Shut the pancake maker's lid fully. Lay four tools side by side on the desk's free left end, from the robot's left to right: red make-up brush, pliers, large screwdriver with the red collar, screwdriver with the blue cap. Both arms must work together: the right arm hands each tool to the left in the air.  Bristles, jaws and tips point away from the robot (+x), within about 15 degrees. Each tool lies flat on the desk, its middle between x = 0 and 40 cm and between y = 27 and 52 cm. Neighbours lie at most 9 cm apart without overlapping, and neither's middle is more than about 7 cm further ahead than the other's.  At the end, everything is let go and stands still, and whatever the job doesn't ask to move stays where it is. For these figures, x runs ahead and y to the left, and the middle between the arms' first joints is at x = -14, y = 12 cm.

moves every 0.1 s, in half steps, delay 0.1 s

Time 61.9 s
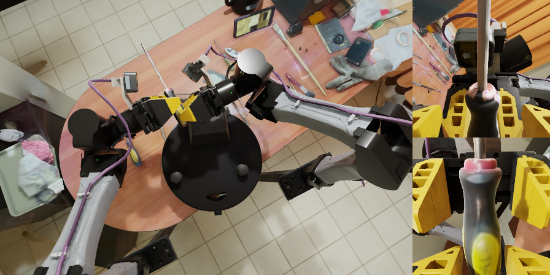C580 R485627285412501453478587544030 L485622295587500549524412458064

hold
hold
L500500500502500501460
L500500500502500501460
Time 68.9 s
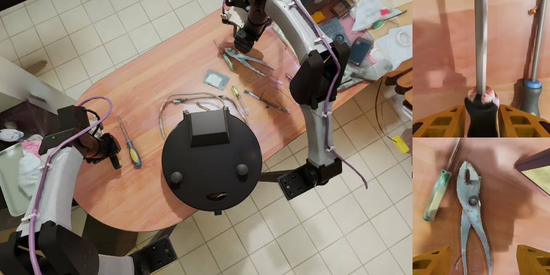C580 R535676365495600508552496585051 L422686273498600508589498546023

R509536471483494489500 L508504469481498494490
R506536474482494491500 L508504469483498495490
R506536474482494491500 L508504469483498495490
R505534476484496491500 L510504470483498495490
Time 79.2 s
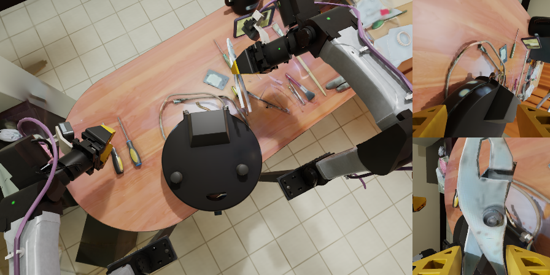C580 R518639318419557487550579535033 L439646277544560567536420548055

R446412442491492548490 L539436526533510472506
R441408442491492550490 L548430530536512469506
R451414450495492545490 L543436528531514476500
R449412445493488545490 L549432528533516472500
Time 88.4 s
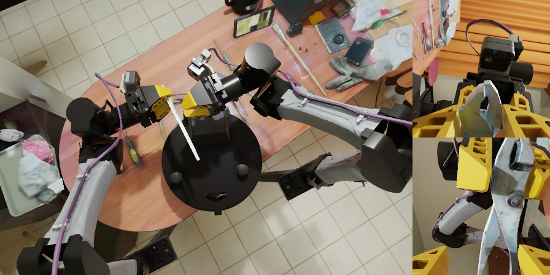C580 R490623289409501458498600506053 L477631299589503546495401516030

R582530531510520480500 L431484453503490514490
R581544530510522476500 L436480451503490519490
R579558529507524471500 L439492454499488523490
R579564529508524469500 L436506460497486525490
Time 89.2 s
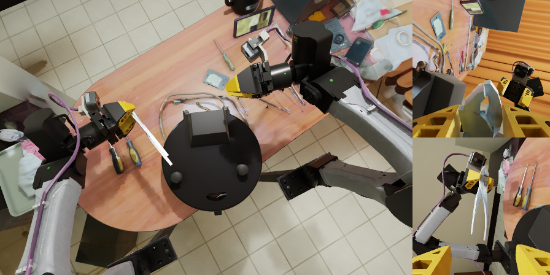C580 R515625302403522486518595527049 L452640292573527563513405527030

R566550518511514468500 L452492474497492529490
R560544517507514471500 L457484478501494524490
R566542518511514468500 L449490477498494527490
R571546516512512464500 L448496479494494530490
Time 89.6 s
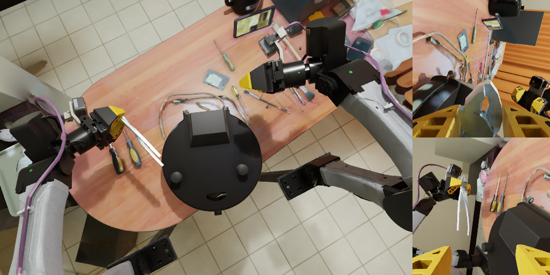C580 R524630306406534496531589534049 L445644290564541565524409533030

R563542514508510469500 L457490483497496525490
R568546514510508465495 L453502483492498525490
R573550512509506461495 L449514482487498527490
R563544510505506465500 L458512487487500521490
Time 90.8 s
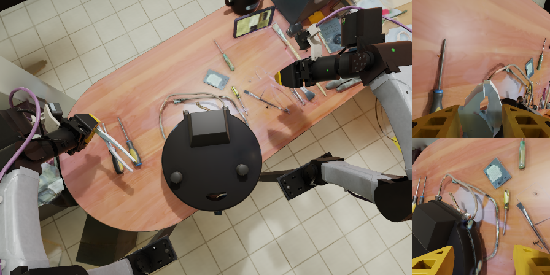C580 R554644319435573521572549550045 L420657287533578553559439554030

R561560509491496464500 L462524487480506518490
R565564509488494461494 L460528486477506519490
R570566509487492456494 L457534483475508520490
R562560506487494462500 L463528485478506517490
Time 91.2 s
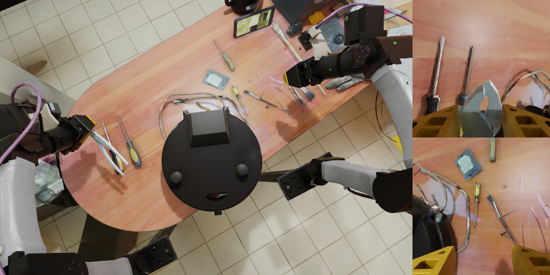C580 R562649323448582522578535552040 L414662286525586545566451557030

R565566504485492462500 L461534484475508518490
R571570505482490458500 L460538482471510519490
R561564503482490465500 L465530484474510516490
R564568502481488462500 L468538483473512515490
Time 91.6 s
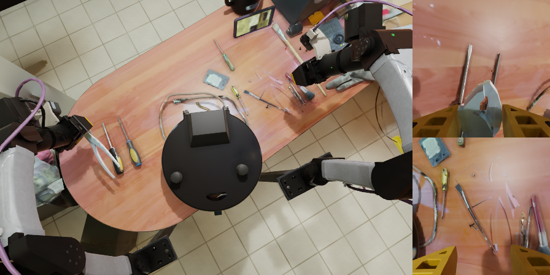C580 R571657327464591520580519556040 L407669287514593533574468559030

R568572501479486461500 L470542477468512515490
R560566500479488466500 L476536480471512512490
R560572500477486465495 L480540479470514512490
R556570501477484467495 L486540477470514512490
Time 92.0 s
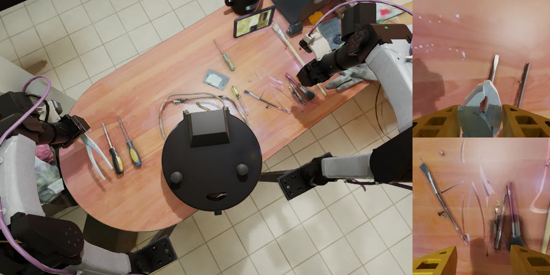C580 R578664328477596515579510561038 L402675286508597523578480559030

R553570502478484468500 L487538480470514512490
R541554499481490477500 L497526480476512506490
R536548495482492480500 L506520481477512504490
R531546493483492483500 L507514481480510503490
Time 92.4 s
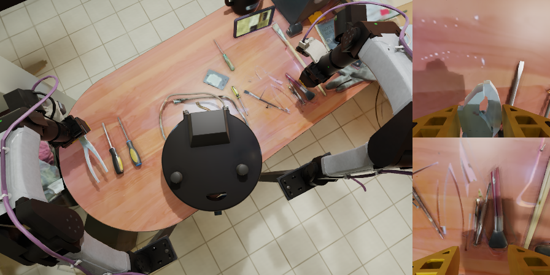C580 R584670330487599510575503566036 L399681285503599513582490557030

R528550494481492484500 L507514483480510503490
R525548491480494486500 L507516481480510501490
R523544490481496488500 L508516480481508499490
R520536488483498489500 L510512480484506498490
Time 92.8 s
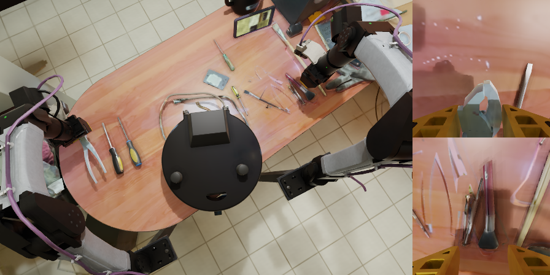C580 R586674331493600507572500570036 L398684285500600509584495555030

R518536488483498489500 L512510481484506498490
R517538485482498491500 L512510481484506498490
R517542485480498490500 L513510484481508499490
R513538484481498493500 L514510482484506498490
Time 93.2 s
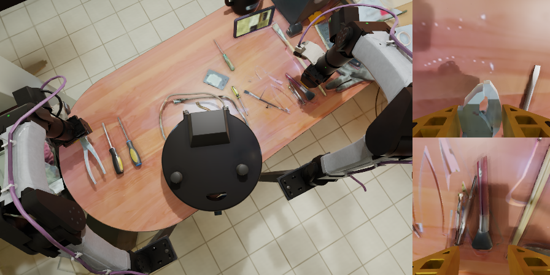C580 R588676332496600506570498571036 L397685285499600506584498554030

R511534483481500493500 L514506482484506496490
R509528482483500495500 L515502478487504495490
R508526480483502495500 L513502479487504495490
R506524481484502496500 L513502479487504495490
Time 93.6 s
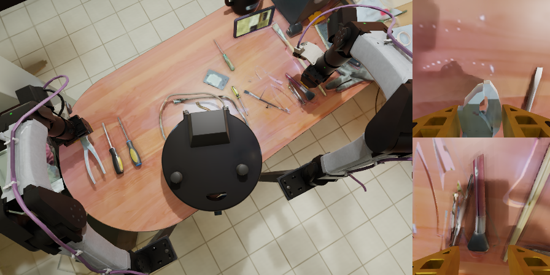C580 R588678333498600506569497572036 L397686285498600505585499553030

R506524481484502498500 L513502479487504495490
R506522481484502498500 L512500481489502496490
R503514482488502497500 L511500483491502496490
R502504484492502499500 L509500488493502497490
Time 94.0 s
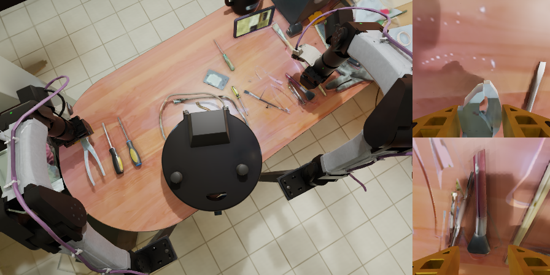C580 R589681332499600501569500572036 L398686284499600501586500552030

R501498487 L505500493
R500498489
R500498494
hold
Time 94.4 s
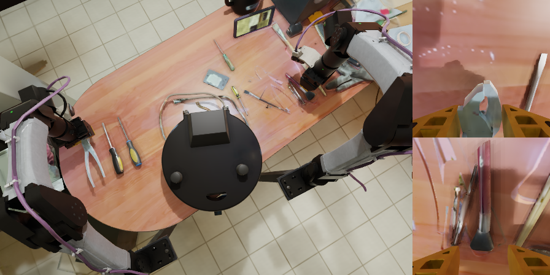C580 R589681330499600499569501572036 L399686283500600499586500551030

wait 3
R501508503 L499506502
R501516503 L499510502
R500534504 L499522502
R500548504500502500500 L499528502
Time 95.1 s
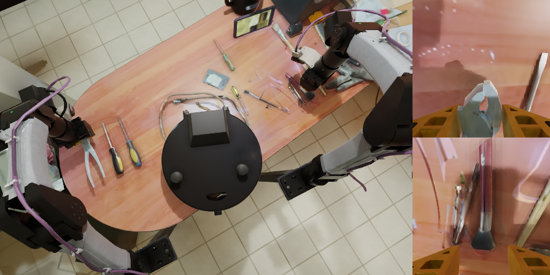C580 R589681331499600499570501572036 L399686283500600499586500551030

R500554504 L499532502
R500556500 L499534502
R502550501 L499532502
R502544501 L499530502
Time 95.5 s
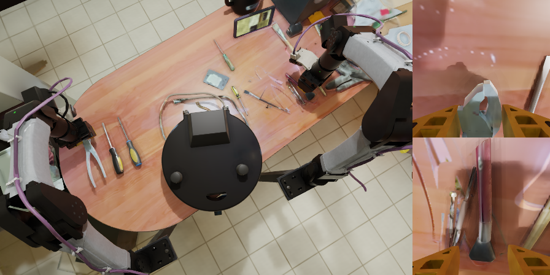C580 R589686331499600498570502571036 L399689283501600498586500551030

R502542501 L499528502
R500540500 L499526502
R501540498 L499526502
R501542496 L500526500
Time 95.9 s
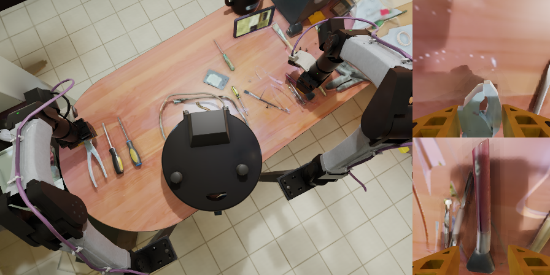C580 R589689331499600499570501571036 L399690283501600499586500551030

R501536496 L500524500
R501530496 L500520500
R501524496 L500518500
R500524496 L500516500
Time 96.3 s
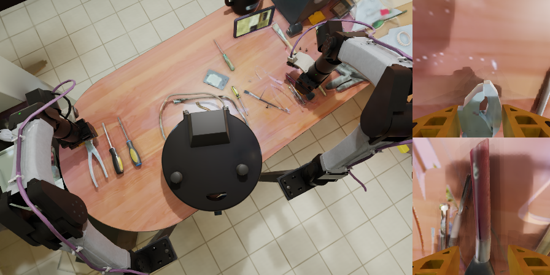C580 R589691332499600499570501571036 L399691283500600499586500551030

R500524494 L500516500
R501524492 L500512500
R500518494 L499508502
R501510498 L499504502
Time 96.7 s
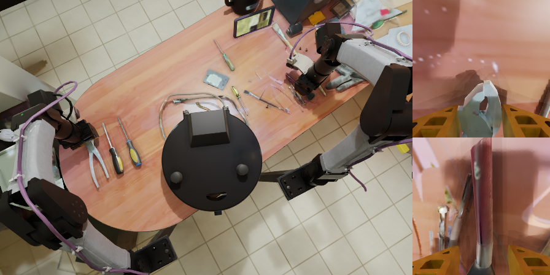C580 R589693331499600498570502571036 L399693283500600499586500551030

hold
hold
hold
hold
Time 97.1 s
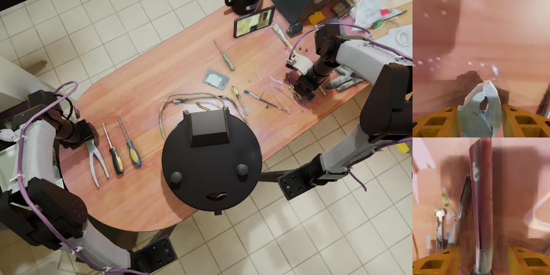C580 R589694331499600499570501571036 L399693283500600500586500551030

hold
R499502497500502500488
R501506498500502500488
R500506500500502500494
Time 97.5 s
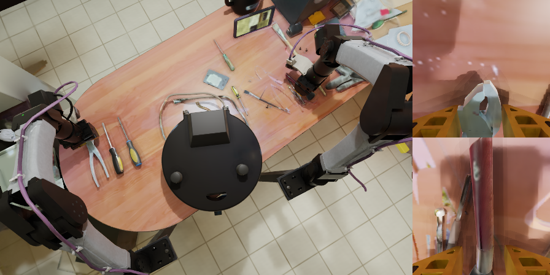C580 R589694331499600498571501571025 L399693283500600499586500551030

hold
hold
hold
hold
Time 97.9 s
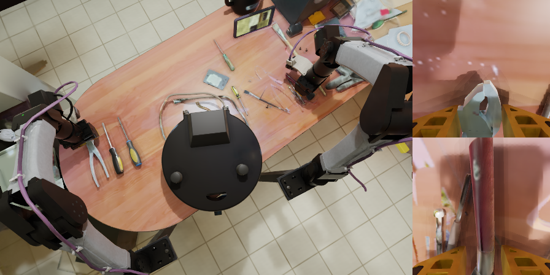C580 R589694331499600499571501571024 L399693283500600499586500551030

R500500500500500500475 L500500500500498500514
R500500500500500500475 L500500500500498500514
R500498500500500500490 L500500500500498500513
R500498500500500500489
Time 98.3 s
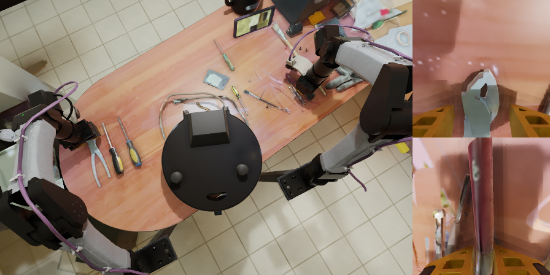C580 R589694331499600499571501571011 L399693283500600499586500551043

R500498500500500500489
hold
R500490500 L500490500
R500480500 L500480500
R500446500 L500448500
R500414500 L499416502
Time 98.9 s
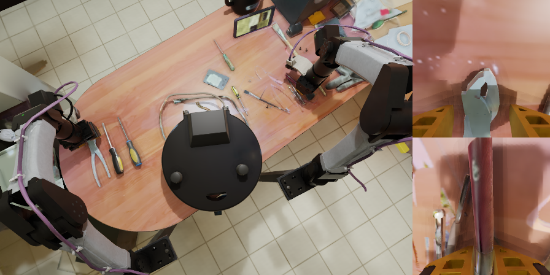C580 R589694330499600498571502570011 L399693282501600498586500551043

R499400504 L498402506
R500396504 L499404502
R499420497 L505432493
R499446491 L505450493
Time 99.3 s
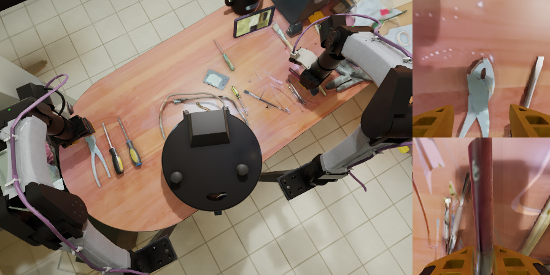C580 R589684332499600498571502570011 L398684283501600498586500551043

R499462491 L501460496
R500464496 L499460502506500502500
R500466500 L498462506507500503500
R499466502506498500490 L497462507507500503500
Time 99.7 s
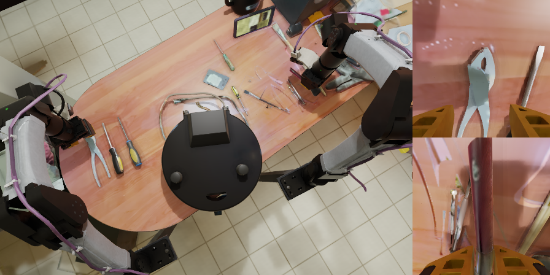C580 R589683330499600496571503570011 L399683282502600496586500551043

R500468504506498500490 L497464507507500503500
R500474506506498500490 L498468506507500503500
R499488504 L499476502506500502500
L499488502
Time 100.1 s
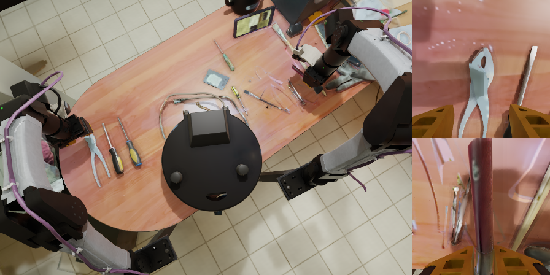C580 R589679331499600499571501570011 L399679283500600499586500551043

R501504498
L500508500
L500508500
L500508500
L500508500
L500508500
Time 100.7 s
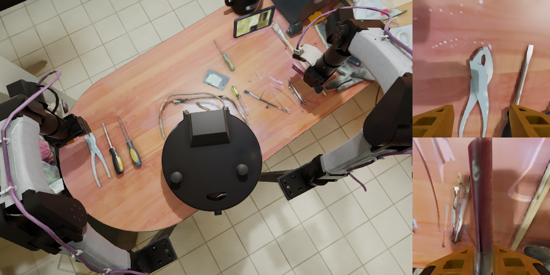C580 R589679331499600499571501571011 L399678283500600500586500551043

L500508500
L500508500
L500508500
L500508500
L500508500
L500506500
L500506500
L500506500
L500506500
R498496499501498503490 L502502501501498498500
R498488499505494504490 L502498501503498499500
R494470500510488508490 L504486500508494497500
R488452497516480513490 L506474500513492494500
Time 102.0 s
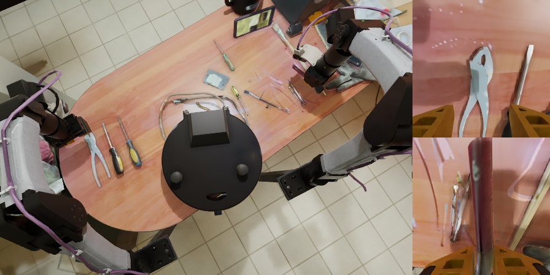C580 R590679331499600500569501572011 L399679282500600499586500551043

R478430496523472522490 L512452503521488491500
R470418490526466526490 L512426507530484488500
R459418484525462529490 L515408506538480487500
R449424477524458531490 L517404505541478484500
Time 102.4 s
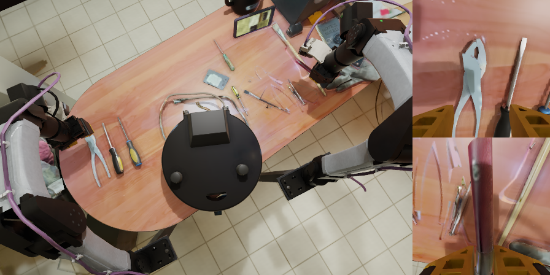C580 R588667332490599514559495580011 L402674282505600506583492555043

R441428474524456531490 L526410504540480481500
R435430474524456531490 L534416507540480480500
R429434472524456531490 L540422507539482477500
R424436470523456533490 L543422506540482475500
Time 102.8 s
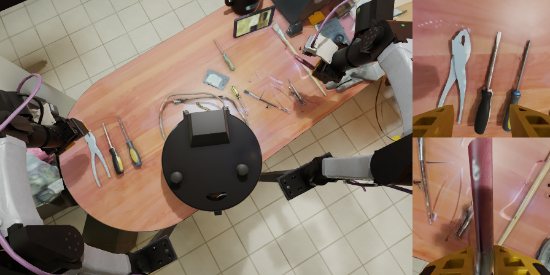C580 R582656329475594524543489589011 L407664280513597521577477560043

R418440467525456534490 L543422506541484473505
R415442464525456534490 L545422505541484473505
R409444464527454535490 L549424507542486471500
R406444467527454535490 L553424506540488471500
